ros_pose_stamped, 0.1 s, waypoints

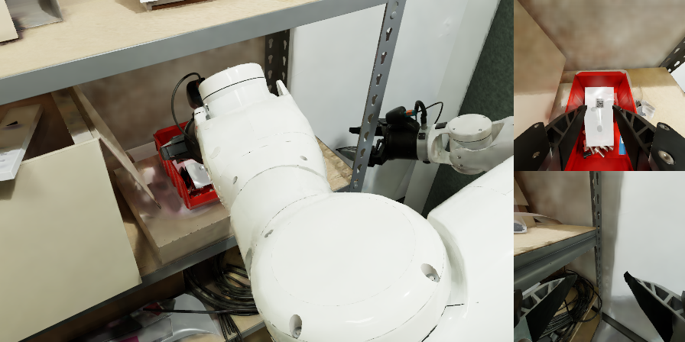R 354 -241 -48, 94 -1 -33, -1 -100 -2, 78. L 526 104 112, 58 -38 -72, -54 -84 0, 41. Camera 159 566 599, 35 -65 -68, -88 -48 0
right_pose: {position: {x: 0.3539, y: -0.2413, z: -0.0479}, orientation: {x: -0.816, y: 0.010, z: -0.578, w: 0.003}}
right_gripper: {position: 0.0782}
left_pose: {position: {x: 0.5263, y: 0.1040, z: 0.1117}, orientation: {x: 0.889, y: -0.261, z: 0.360, w: 0.106}}
left_gripper: {position: 0.0410}

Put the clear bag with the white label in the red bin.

left_pose: {position: {x: 0.5287, y: 0.1038, z: 0.1039}, orientation: {x: 0.892, y: -0.262, z: 0.352, w: 0.104}}
left_gripper: {position: 0.0367}
